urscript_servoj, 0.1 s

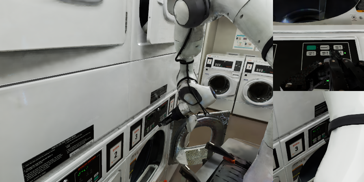R joints -3 51 -27 -121 127 130 -149, 526 -238 1011, 68 15 -72, -20 98 2, 0. Camera 30 525 1505, 64 -70 -32, -72 -69 6
servoj([-0.0578, 0.8837, -0.4687, -2.1152, 2.2114, 2.2652, -2.6058])
rq_move(255)

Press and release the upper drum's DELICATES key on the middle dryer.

servoj([-0.0595, 0.8910, -0.4727, -2.1062, 2.2332, 2.2509, -2.6277])
